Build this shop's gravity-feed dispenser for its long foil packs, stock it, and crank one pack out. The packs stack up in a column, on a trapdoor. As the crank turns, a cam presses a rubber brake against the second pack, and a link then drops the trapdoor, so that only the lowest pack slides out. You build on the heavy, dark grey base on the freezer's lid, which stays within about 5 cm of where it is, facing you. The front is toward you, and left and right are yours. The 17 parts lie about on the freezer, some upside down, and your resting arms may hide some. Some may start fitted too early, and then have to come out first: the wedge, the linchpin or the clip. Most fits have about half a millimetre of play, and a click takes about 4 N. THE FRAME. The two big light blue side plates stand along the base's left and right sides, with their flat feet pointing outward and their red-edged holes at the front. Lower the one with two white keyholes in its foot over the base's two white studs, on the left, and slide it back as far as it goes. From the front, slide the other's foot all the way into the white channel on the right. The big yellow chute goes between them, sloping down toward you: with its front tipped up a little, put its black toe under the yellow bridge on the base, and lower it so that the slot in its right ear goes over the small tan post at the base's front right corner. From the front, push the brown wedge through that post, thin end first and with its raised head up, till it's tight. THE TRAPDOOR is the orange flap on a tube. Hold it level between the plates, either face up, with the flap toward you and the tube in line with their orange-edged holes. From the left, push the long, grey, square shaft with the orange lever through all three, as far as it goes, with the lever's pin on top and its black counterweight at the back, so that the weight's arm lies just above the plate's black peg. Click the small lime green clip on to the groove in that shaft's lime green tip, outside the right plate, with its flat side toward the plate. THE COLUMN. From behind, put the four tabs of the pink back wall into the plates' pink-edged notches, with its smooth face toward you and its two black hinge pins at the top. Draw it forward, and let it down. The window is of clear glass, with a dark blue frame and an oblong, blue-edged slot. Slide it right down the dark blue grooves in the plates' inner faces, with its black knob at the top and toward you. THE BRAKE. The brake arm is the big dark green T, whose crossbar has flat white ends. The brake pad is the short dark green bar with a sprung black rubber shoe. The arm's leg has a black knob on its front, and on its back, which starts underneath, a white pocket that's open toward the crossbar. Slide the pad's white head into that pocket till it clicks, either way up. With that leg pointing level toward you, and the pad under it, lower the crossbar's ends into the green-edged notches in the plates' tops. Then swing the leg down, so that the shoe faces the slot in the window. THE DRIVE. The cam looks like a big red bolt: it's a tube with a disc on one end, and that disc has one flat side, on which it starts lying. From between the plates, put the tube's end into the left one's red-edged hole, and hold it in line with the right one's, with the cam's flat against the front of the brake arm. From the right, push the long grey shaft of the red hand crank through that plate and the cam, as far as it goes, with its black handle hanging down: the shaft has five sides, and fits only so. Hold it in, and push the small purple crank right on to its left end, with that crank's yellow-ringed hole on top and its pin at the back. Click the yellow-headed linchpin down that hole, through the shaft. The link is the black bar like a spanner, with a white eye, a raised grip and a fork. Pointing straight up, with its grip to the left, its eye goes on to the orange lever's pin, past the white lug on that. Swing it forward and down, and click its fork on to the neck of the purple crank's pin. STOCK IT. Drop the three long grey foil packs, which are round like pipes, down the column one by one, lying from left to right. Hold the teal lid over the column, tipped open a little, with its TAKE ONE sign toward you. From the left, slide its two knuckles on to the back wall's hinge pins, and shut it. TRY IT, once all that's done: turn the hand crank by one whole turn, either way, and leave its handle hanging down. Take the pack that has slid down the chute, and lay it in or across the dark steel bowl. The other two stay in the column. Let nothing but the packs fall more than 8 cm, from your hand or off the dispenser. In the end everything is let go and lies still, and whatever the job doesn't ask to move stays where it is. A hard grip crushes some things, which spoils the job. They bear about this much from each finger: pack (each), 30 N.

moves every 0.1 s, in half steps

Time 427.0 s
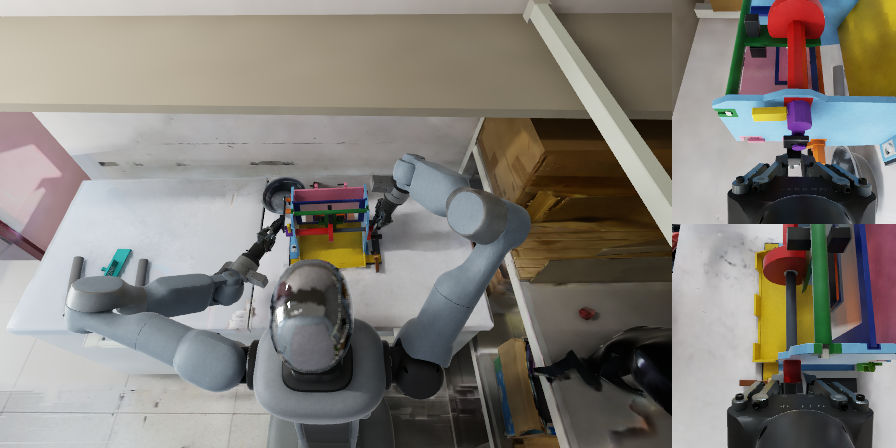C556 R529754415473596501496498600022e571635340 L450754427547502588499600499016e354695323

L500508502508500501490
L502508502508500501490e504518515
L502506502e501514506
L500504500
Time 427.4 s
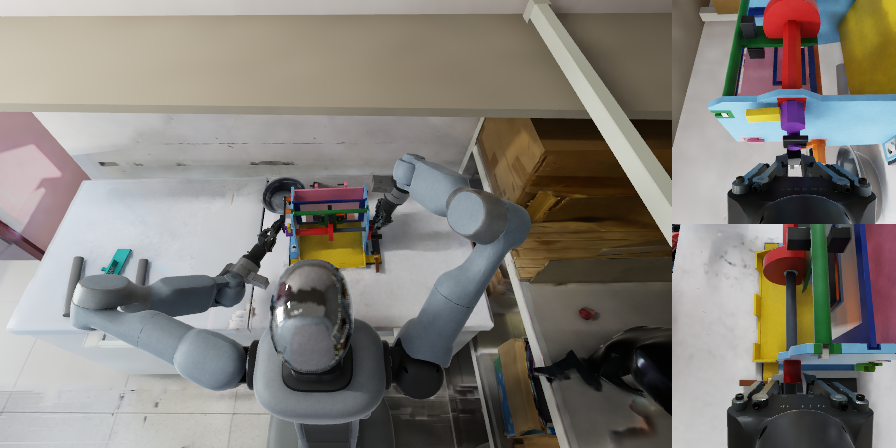C556 R529754415473596501496498600022e571635340 L450755427547498588499600503016e355698325

hold
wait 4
R520500517502502500514 L476506501502498502514
R538500533506504503512 L451510502505498507512
R552502555508506503540 L429520501505494511540
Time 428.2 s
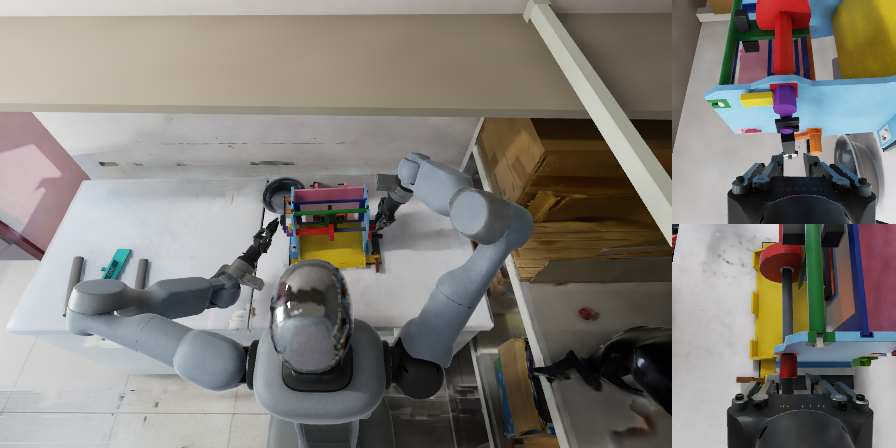C556 R532754417471596501496498600038e573637341 L444756427546498589495600505030e353698321

R552506569510508503534 L428518499505496511540
R554506579514510502521 L430518499505496509529e483516439
R532510569509506505506 L426518499505496511512e484518435
R519512569509506507500e521538529 L426518495502496512500
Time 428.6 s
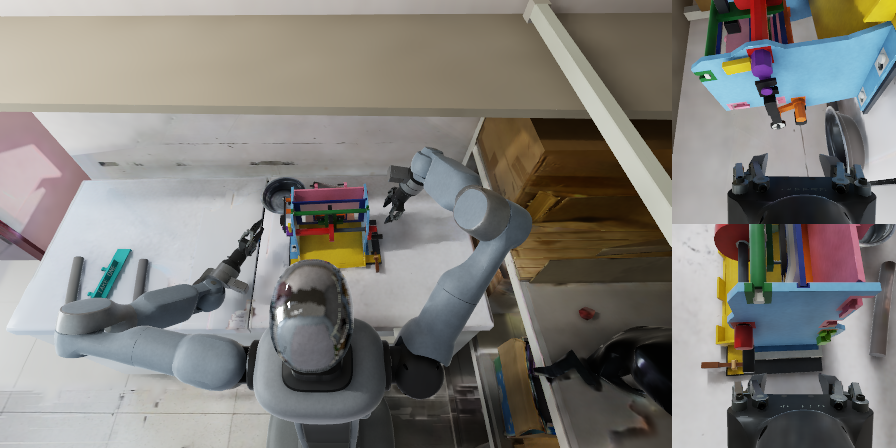C556 R540756432469594510502490599064e576642345 L429761426545499589486599508065e350700310

R515512572511506507500e523542529 L426516495502496512500
R508506545508504503500 L458508499503498506500
R498510544505504505500 L456508498503498506500
R494514562509504507500 L445510491503498510500
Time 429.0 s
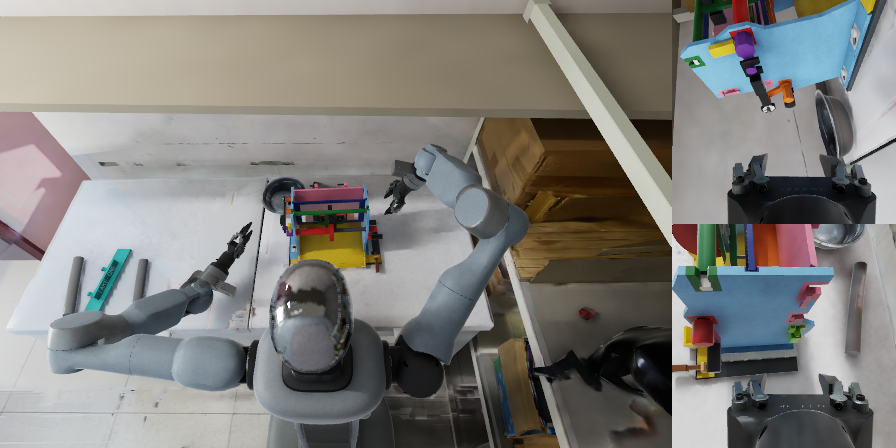C556 R541757441466593516505485599064e579648349 L421762425545500589480598510065e349701303

R495522572509504507500 L425518490502494514500
R494510544505502505500 L456508494501498508500
R490510545507504507500 L456504494501498506500
R482516560509504509500 L445506491502500512500
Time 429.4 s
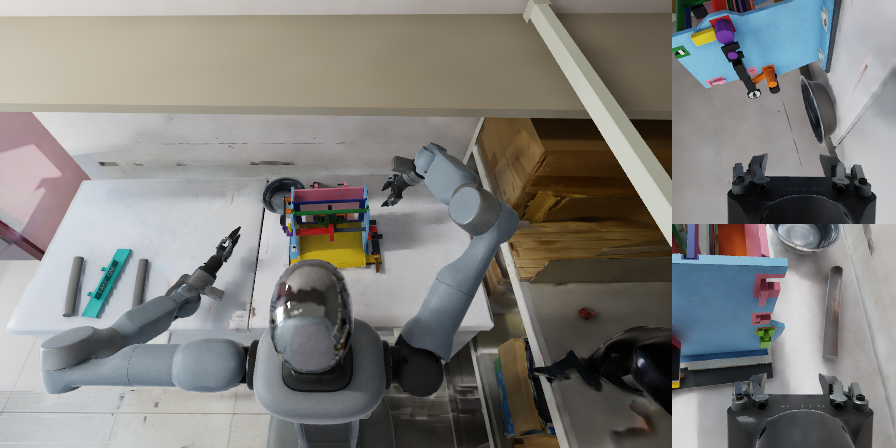C556 R540761454461589522510480597064e578655356 L408766422543504590471595510065e349703292

R484526566509504509500 L425510490500496514500
R489514541505502505500 L454500496501496506500
R485512540505502505500 L456498494503498508500e503496480
R473518555509502509500e498548528 L445502489502500512500e504494472
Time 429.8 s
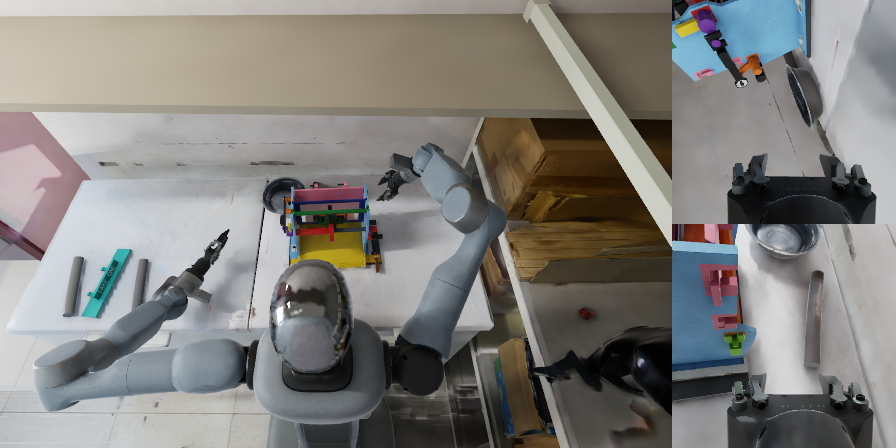C556 R536765464457586528513475596065e577662361 L397767420541506591463592510065e349705284

R468530560509502511500e496560534 L425510485500498514500
R483518538505502509500 L455506490499498508500
R479516538505502507500 L455500492499498510500
R463518550509502511500 L445502485498500514500
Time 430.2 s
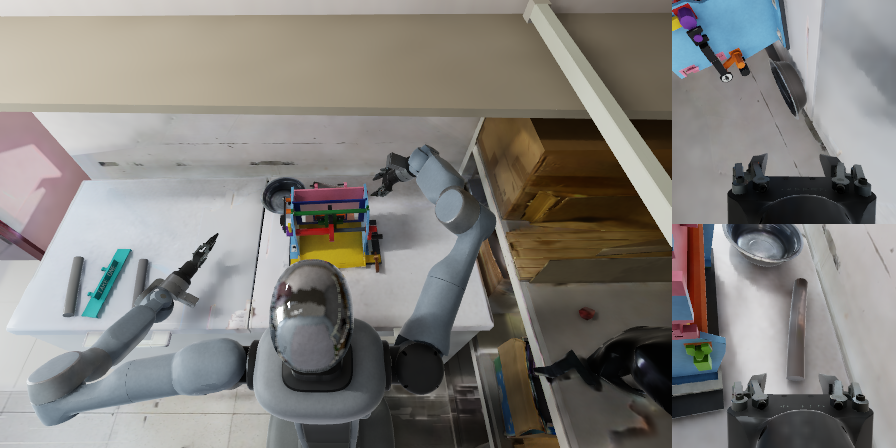C556 R531769473451581532516472595065e575671366 L386769417540511591455589509065e350705278

R455532551508502513500 L424504482500496514500e505490474
R478522531505502509500 L455502490501498508500e501488492
R469518524505502509500 L457504489499498510500
R450522530506500513500 L446502483498498514500
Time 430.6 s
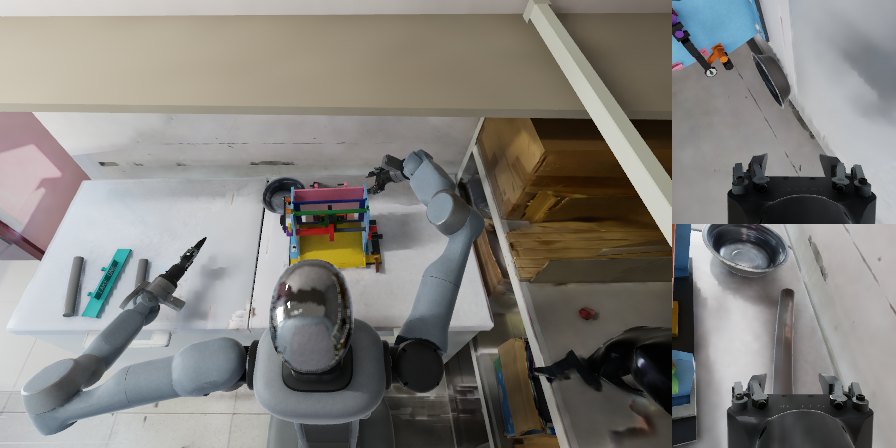C556 R524773481445575537520469593065e572680371 L375770414538515591447584508065e351704274

R438536526504498515500 L426502481498496516500
R465524518501500506500 L457500489499498508500
R466518514503500506500 L457498489499498508500e501488492
R446518515504500513500 L446498483496500514500e503486490
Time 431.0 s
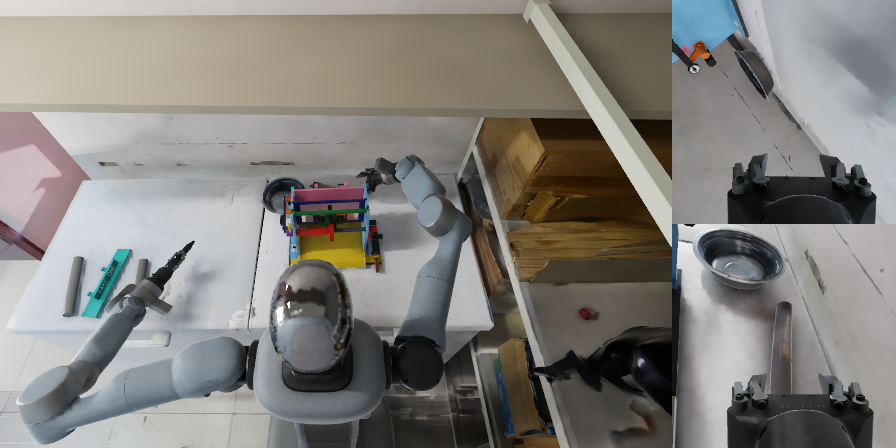C556 R514778484440570538522469592065e569688374 L364771411535520591439579506065e352703270

R432536510502498514500 L428500479496498516500
R459524505501498508500 L455498488499498508500
R489506505e504516501 L457498487499498510500
R501494506e510506497 L446498481496500514500
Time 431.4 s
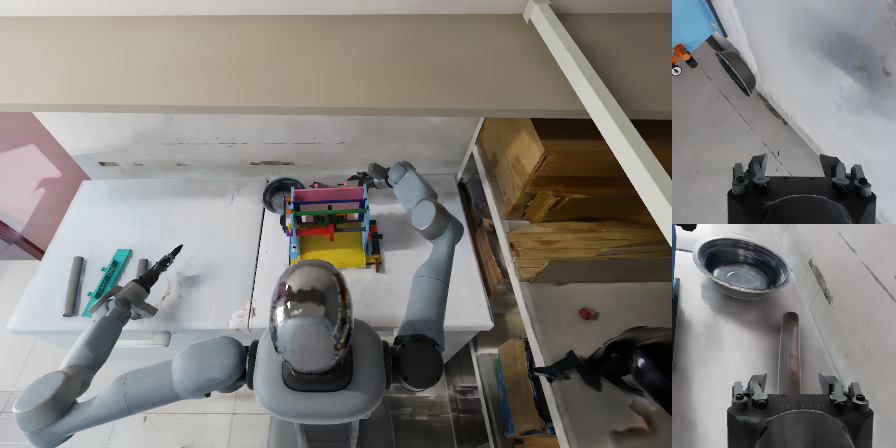C556 R507782485436567538522469592065e566694376 L354772408532526591432573503065e352702268

L426498477496496516500
L426496479496496516500
L430496477496498516500e500480498
L428496477496496516500e500476502
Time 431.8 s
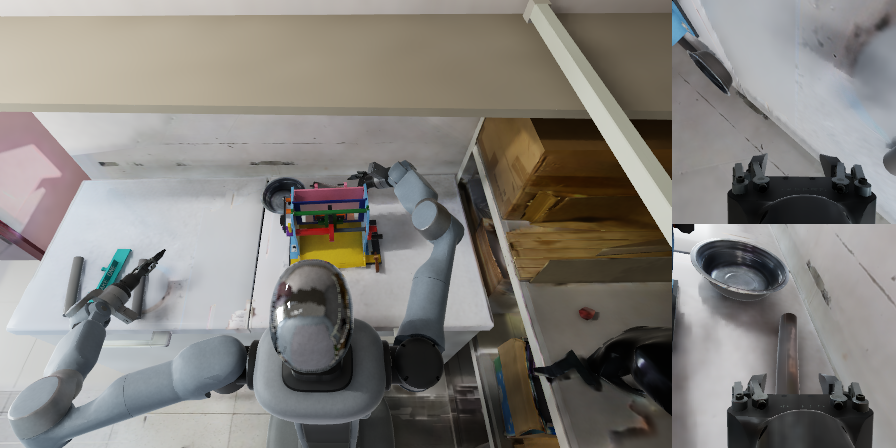C556 R507782485436567538523469592065e567694375 L339771403527532591423564499065e353699265

L459500487497498510500
L461496487497498508500
L446496481494498513500
L426496477494496515500
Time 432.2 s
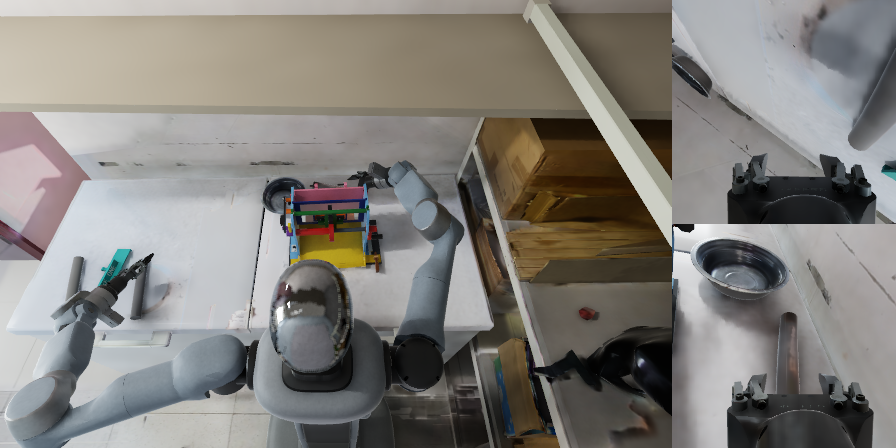C556 R507782485436567538522469592065e567694375 L328772399522538590418557496065e353698265

L457496487497498508500
L460496485497498510500
L446496481494498513500
L429492475494496515500e499480508
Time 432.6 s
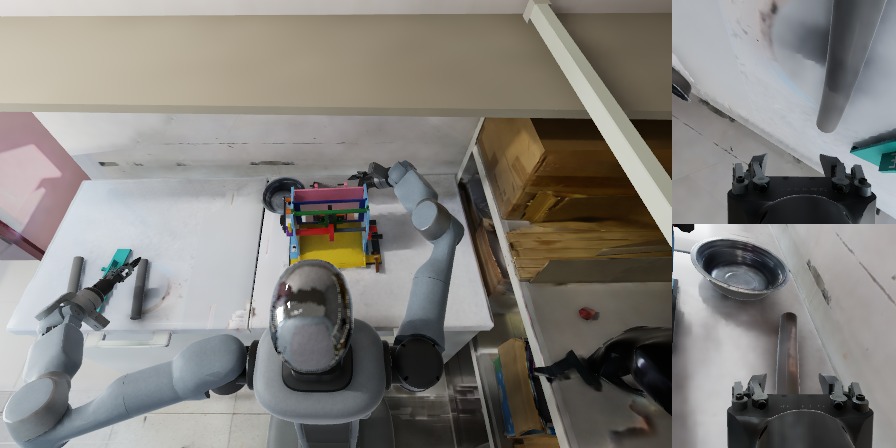C556 R507782485436567538523469592065e567694375 L317771395517543588413549492065e354697265

Re510504497 L458494485497498508500e499482510
Re510506497 L461498487495498507500
L450498484494498513500
L432494477494496515500
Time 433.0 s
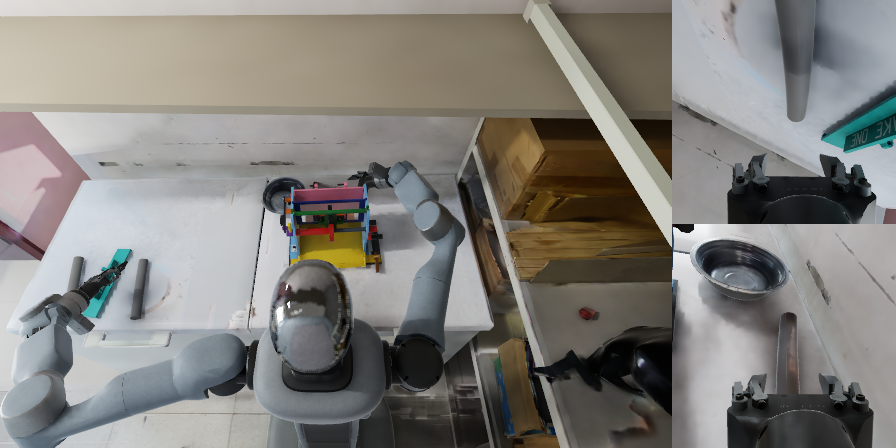C556 R507782485436567538523469592065e568695375 L307771391511549587409540489065e353694266

L459496487495498507500
L459498487495498509500e497488512
L450500482492498513500
L435500474490498515500
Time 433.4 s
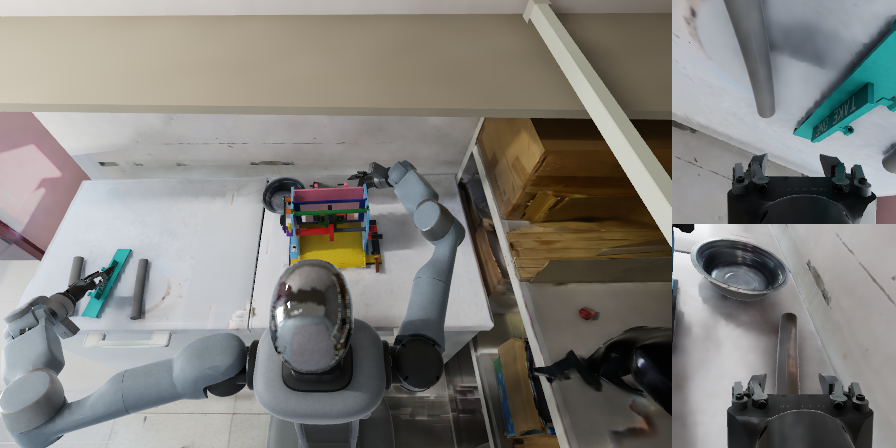C556 R507782485436567538522469592065e568695375 L296771387504554584406531485065e353693267

L461498487495498507500
L461502489495498509500
L448508481492498513500
L435506476490496515500
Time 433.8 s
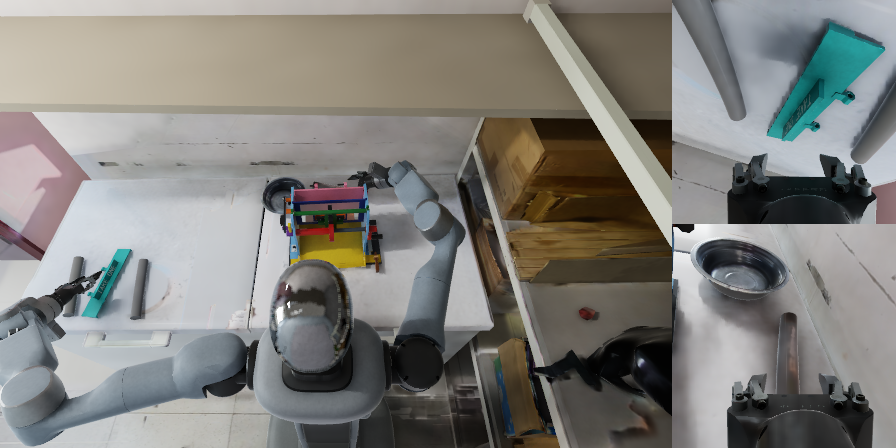C556 R507782485436567538523469592065e568695375 L285772382498559581404522482065e352693270

L435510474488496517500e495490524
L439514476488496517500e495490528
L442518477488496515500
L463512487493496507500
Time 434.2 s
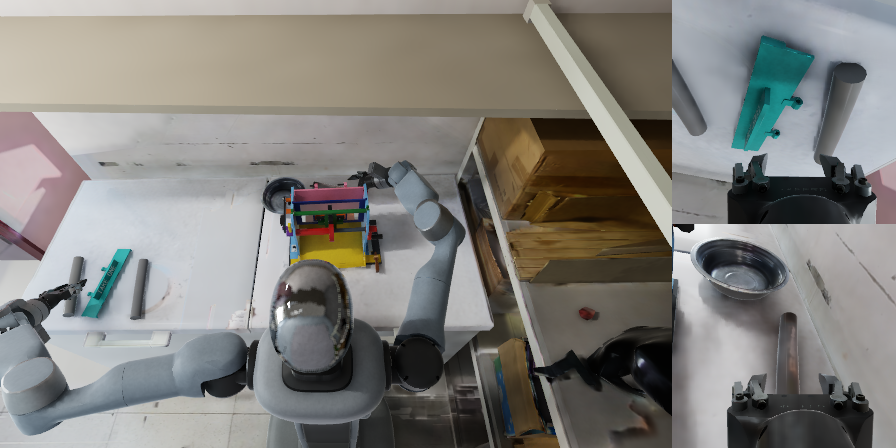C556 R507782485436567538523469592065e568695375 L273775377489565575403509477065e351692274

L473514493495498505500
L477520493493500507500
L479520491491498507500
Re510506497 L483516492493498505500
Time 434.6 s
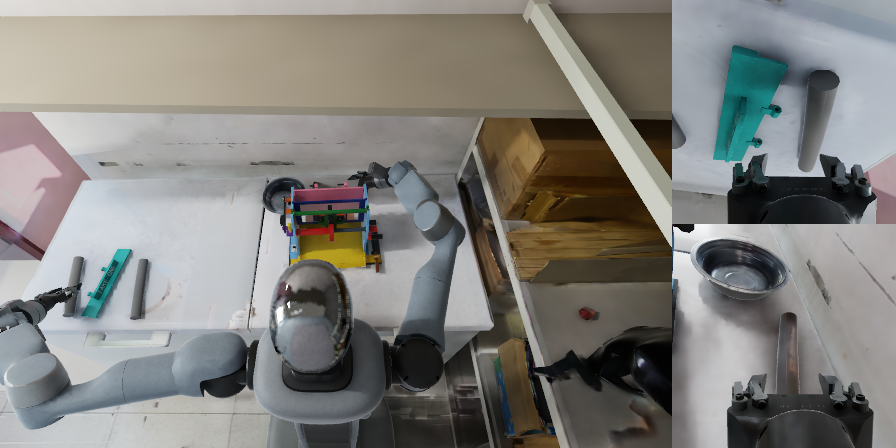C556 R507782485436567538522469592065e568695375 L268779375484568572403503476065e351693277

Re510506497 L488512497
L492512499498500502500
L492512497496500501500
L494510497
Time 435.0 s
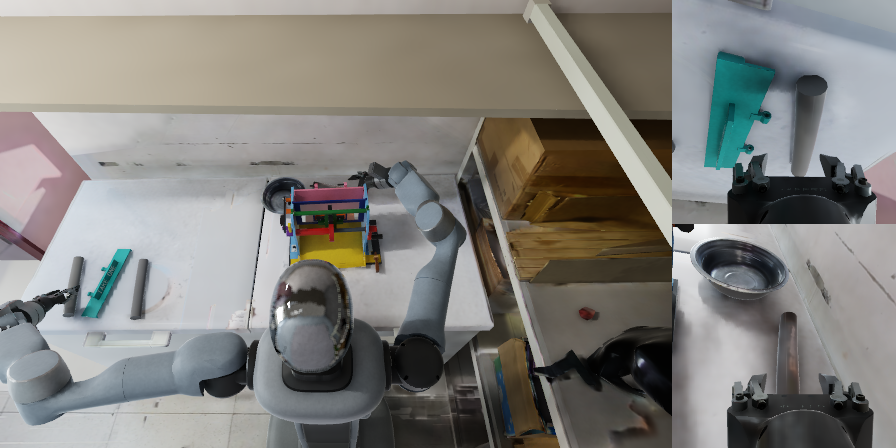C556 R507782485436567538523469592065e569696375 L265781374482569570403500475065e350694278

L494508499498500502500
L492510497496500503500
L498508500
L501504504
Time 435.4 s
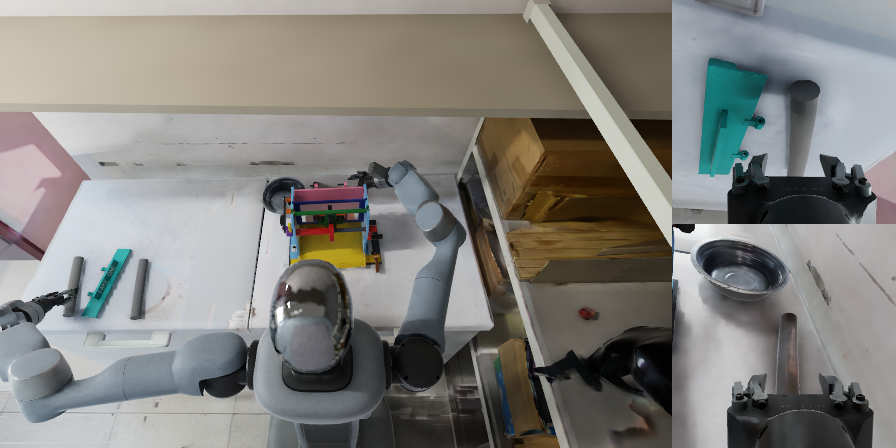C556 R507782485436567538522469592065e569696375 L264782373481571568403498475065e350694279

L501502504
L503502504
L506500503
L506500503
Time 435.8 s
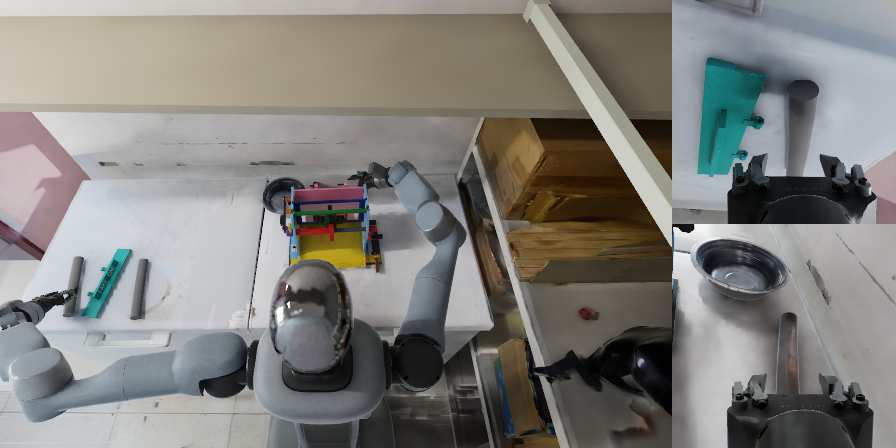C556 R507782485436567538522469592065e569696375 L263782373481571568403498475065e350694279

L504502502
hold
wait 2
L498498504499500508500
L495496505496500516500
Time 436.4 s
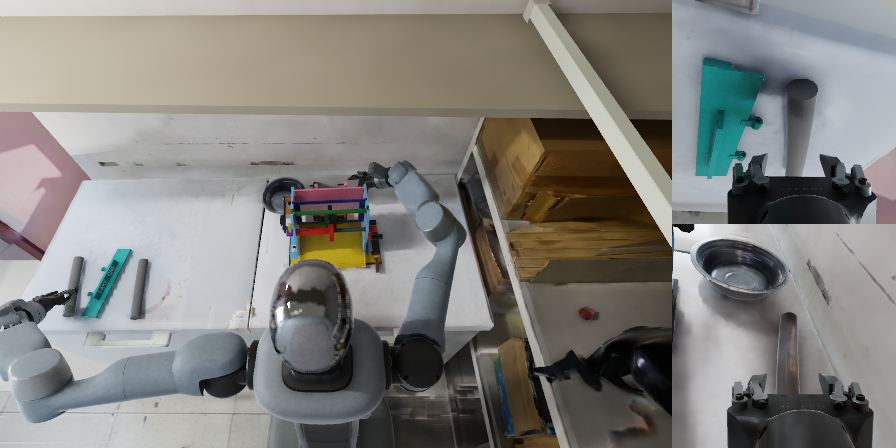C556 R507782485436567538523469592065e569696375 L263782374478570567403494475065e350693278

L499494504493500523500
L501496504493500527500
L513498508495502528500
L515498508494502530500
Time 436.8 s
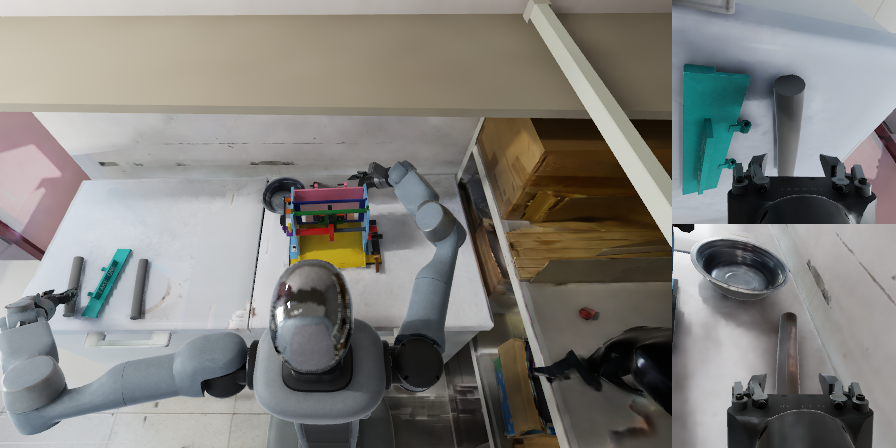C556 R507782485436567538523469592065e569696375 L262781374462567564407472475065e352690274

L514500504496500516500
L513502506
hold
L498498498
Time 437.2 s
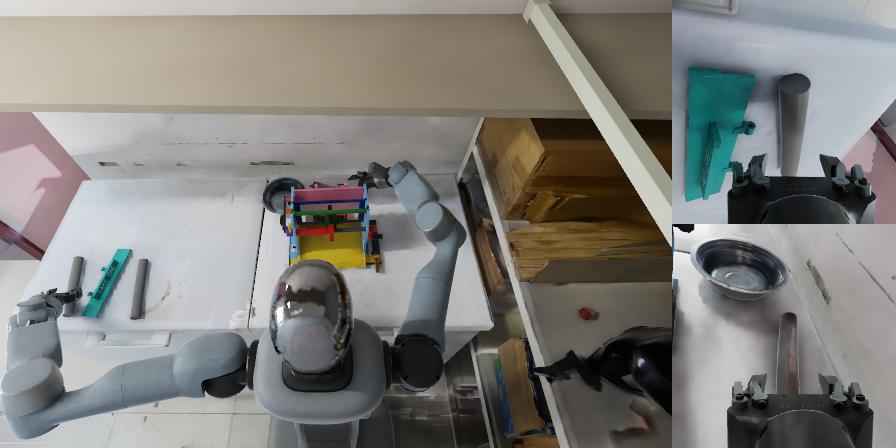C556 R507782485436567538523469592065e568697375 L263781375460567563408468476065e352689273

L498498498
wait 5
R481522508500504500500 L488520519
R466542516500506500500 L477540535500502502500
R465534510 L484536528
R474522513 L482524516
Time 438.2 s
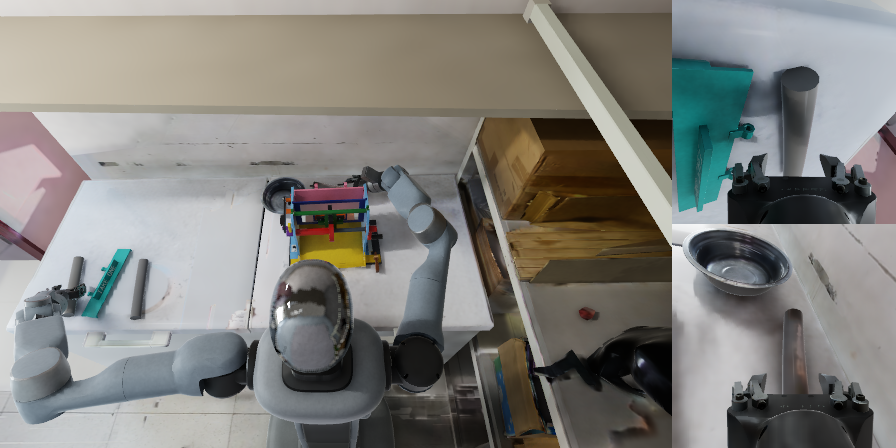C556 R502788487437567539525470592065e564701377 L260787380460566563408468476065e350693279

R479518524 L476524515
R480516512 L492522515
R487510506 L495512507
R493502509 L489508505
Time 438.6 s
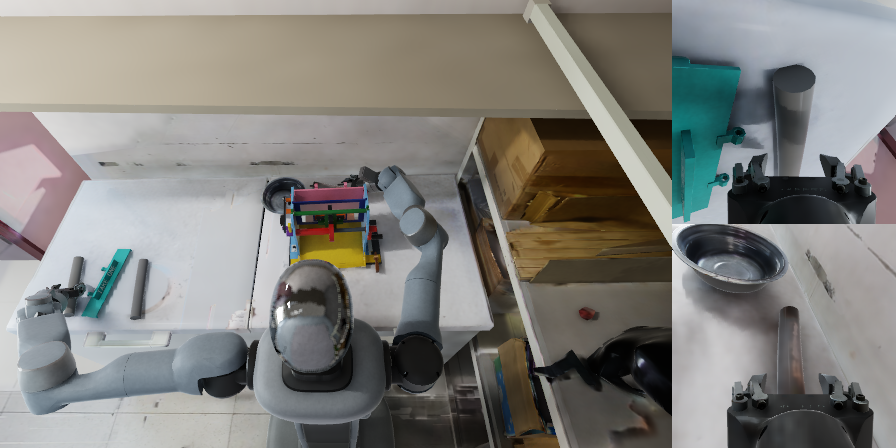C556 R500791490437567540525469592065e560706378 L258789382459566563409467476065e349696283

R489502505 L497508506
R490500501 L502506502
R496496501500500500494
R494496501500500500494
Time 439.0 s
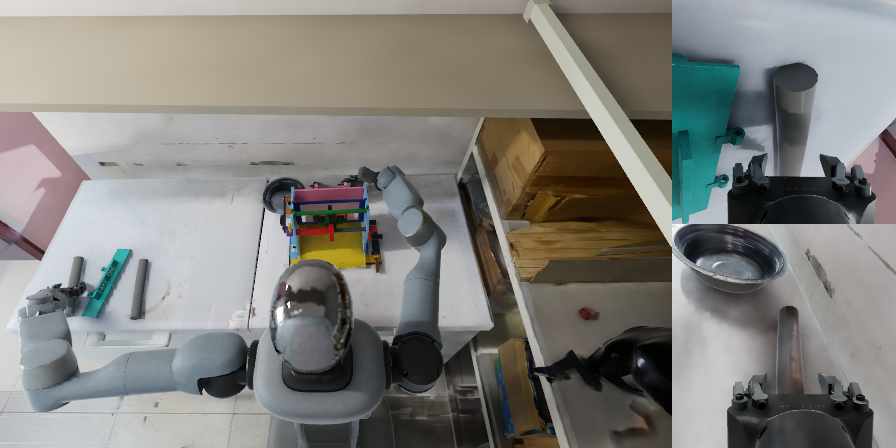C556 R500792490438567540525469592062e559707378 L258790383460566563409467476065e349697284

R494498499502500500488
R494498499502500500488
R498498500500500500488
R504498502500500500488
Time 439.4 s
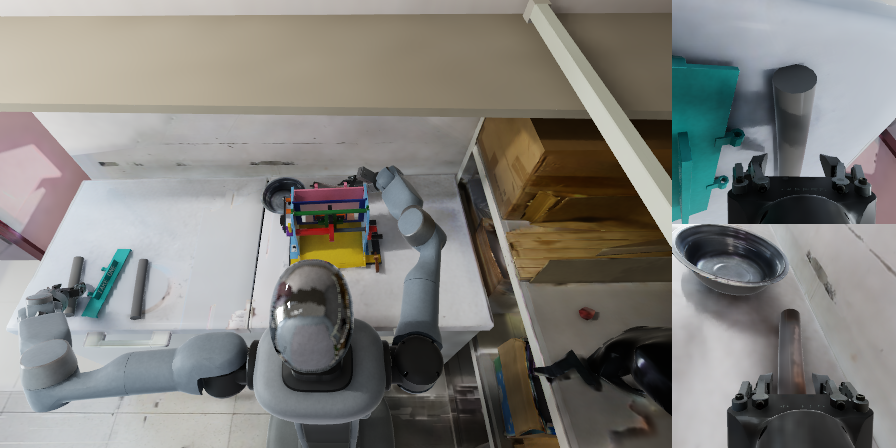C556 R499791490437567540525469592047e559706378 L258790383460566563409467476065e349697284

R502500502500500500488
R498502500500500500488
R496502498500500500488
R498500500500500500488
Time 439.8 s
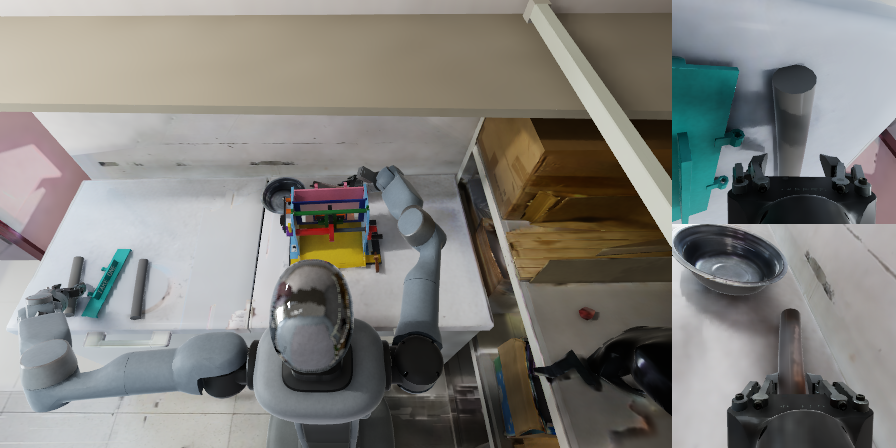C556 R499791490437567540525469592034e559706378 L258790383460566563409467476065e349697284

R500502498500500500488
R502500500500500500491
R500500500500500500492
R500500500500500500494
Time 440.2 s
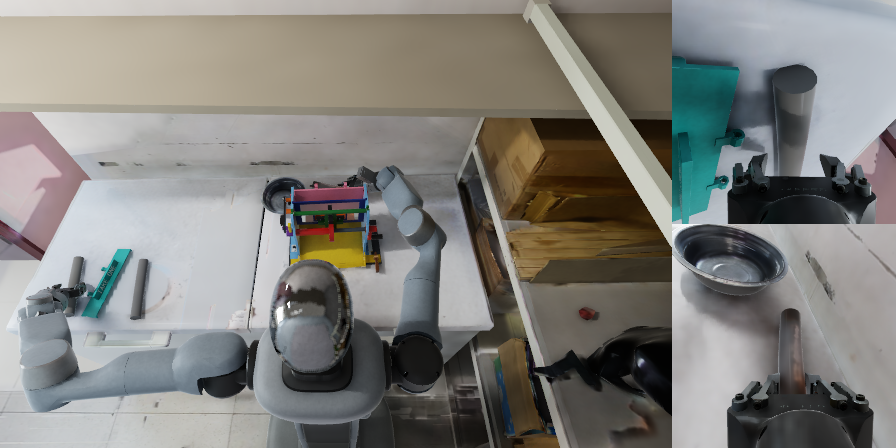C556 R499791490437567540525469592031e559706378 L258790383460566563409467476065e349697284

R500500500500500500494
R500496500500500500504
R500492500
R500482500
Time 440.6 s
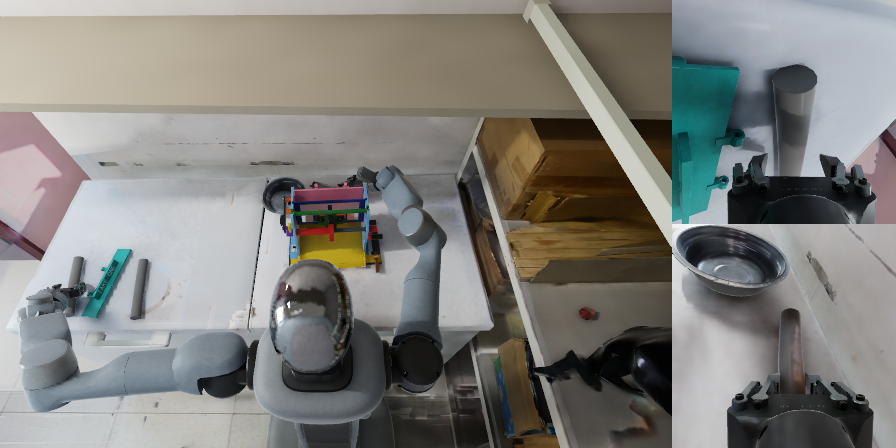C556 R498791490437567539525469592031e559706378 L258790383460566563409467476065e349697284

R504476502
R503474504
R502486502
R500488500e512500498
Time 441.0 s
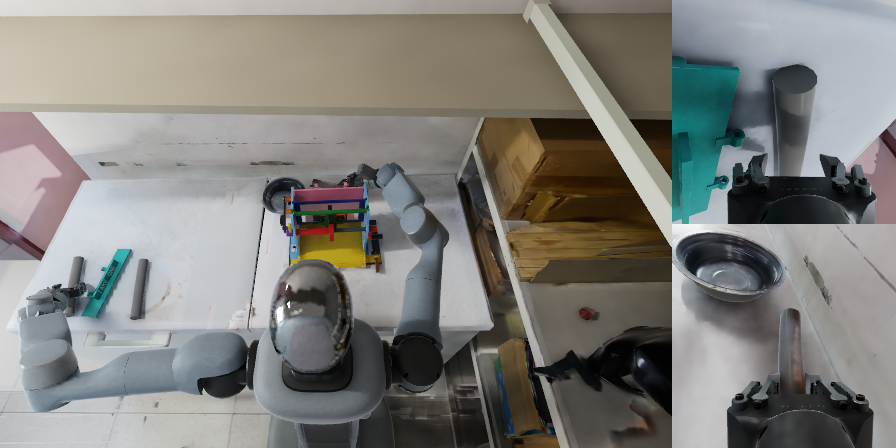C556 R499788490438567540525469592031e560703378 L258790383460566563409467476065e349697284

R500486500e515498496
R498482502
R498484500
R500482500
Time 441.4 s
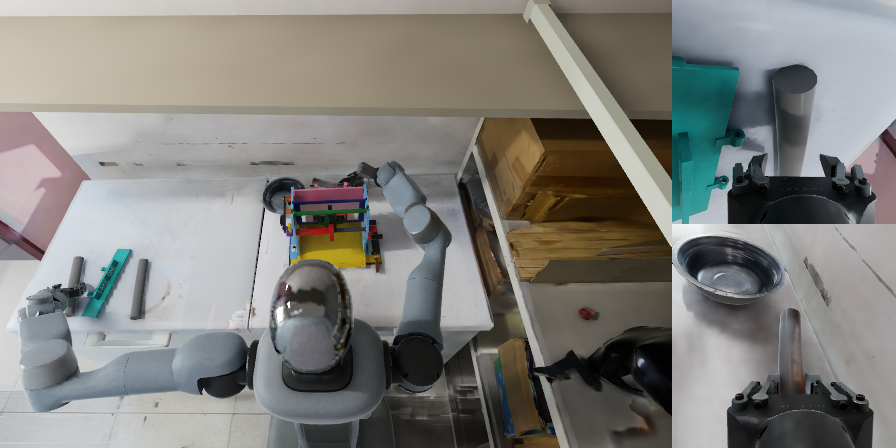C556 R499786490437567540525469592031e562703377 L258790383460566563409467476065e349697284

R500486502
R500492502
R500494502
R500494502
R500494502
R500494502
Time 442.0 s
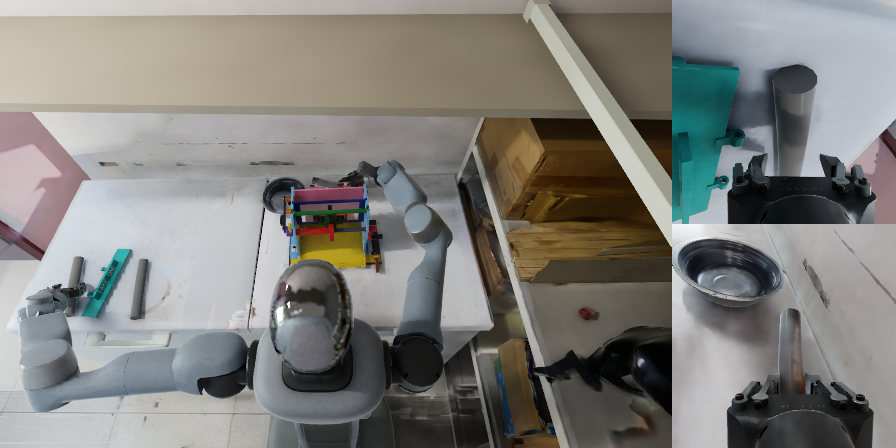C556 R499785490437567540525469592031e562702377 L258790383460566563409467476065e349697284

hold
hold
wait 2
L500500500500500500494
L500500500500500500494
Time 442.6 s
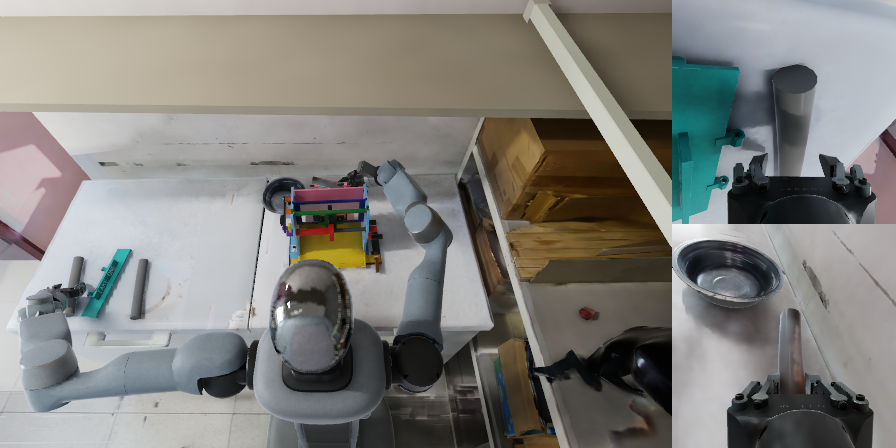C556 R499784490437567540525469592031e562702377 L258790383460566563409467476062e349697284

L500500500500500500488
L500500500500500500488
L500500500500500500488
L500500500500500500488
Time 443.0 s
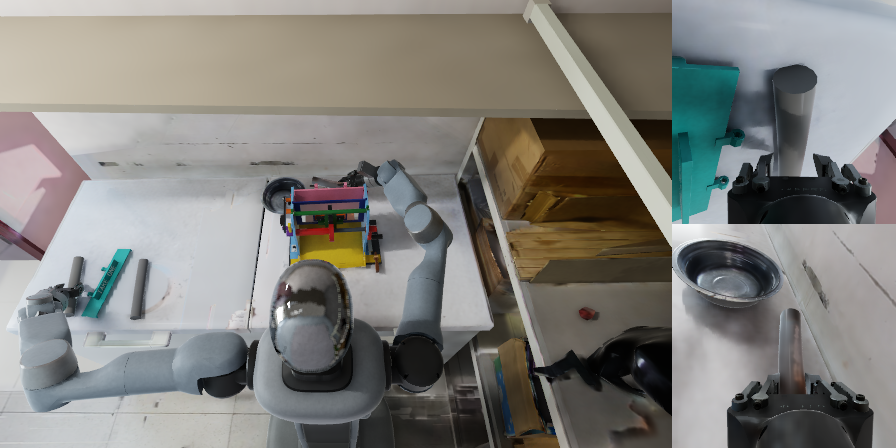C556 R499784490437567540525469592031e562702377 L258790383460566563409467476048e349697284

L500500500500500500488
L500500500500500500488
L500500500500500500488
L500500500500500500488
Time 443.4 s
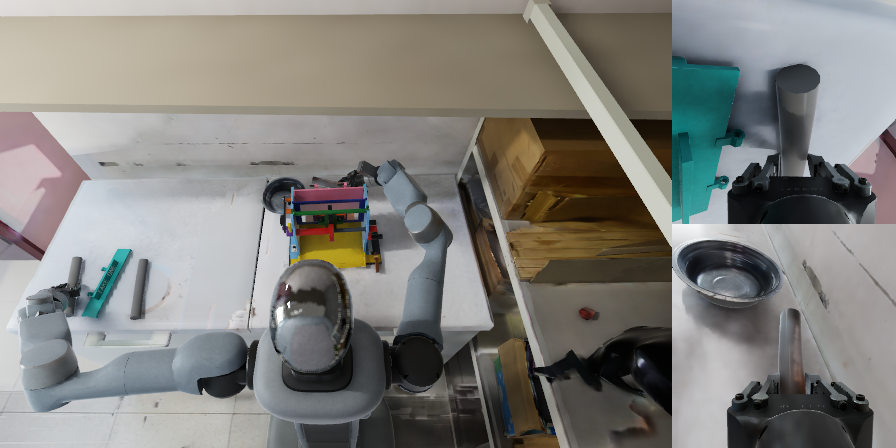C556 R499784490437567540525469592031e562702377 L258790383460566563409467476034e349697284

L500500500500500500489
L500500500500500500491
L500500500500500500493
L500500500500500500494
L500500500500500500494
L500496500500500500504
L500492500
